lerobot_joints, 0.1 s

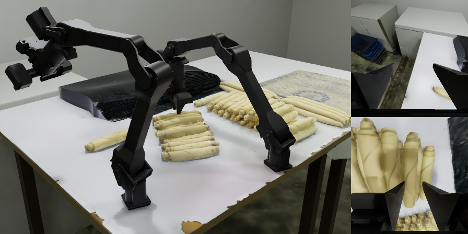R joints 22 129 112 -71 2 -65, 418 -70 66, 6 -2 -100, 100 -5 6, 38. L joints 36 70 73 -44 0 0, 286 438 277, 61 45 -65, 59 -80 0, 86. Camera -811 461 604, 85 -36 -39, -39 -92 0
{"right_j1.pos": 22.2, "right_j2.pos": 128.6, "right_j3.pos": 111.8, "right_j4.pos": -70.5, "right_j5.pos": 2.5, "right_j6.pos": -65.1, "right_grip.pos": 45, "left_j1.pos": 36.2, "left_j2.pos": 69.9, "left_j3.pos": 73.3, "left_j4.pos": -43.8, "left_j5.pos": 0.0, "left_j6.pos": -0.4, "left_grip.pos": 100}

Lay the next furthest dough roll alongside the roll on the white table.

{"right_j1.pos": 22.7, "right_j2.pos": 127.1, "right_j3.pos": 108.9, "right_j4.pos": -69.1, "right_j5.pos": 2.6, "right_j6.pos": -64.7, "right_grip.pos": 44, "left_j1.pos": 36.2, "left_j2.pos": 69.9, "left_j3.pos": 73.3, "left_j4.pos": -43.8, "left_j5.pos": 0.0, "left_j6.pos": -0.4, "left_grip.pos": 100}
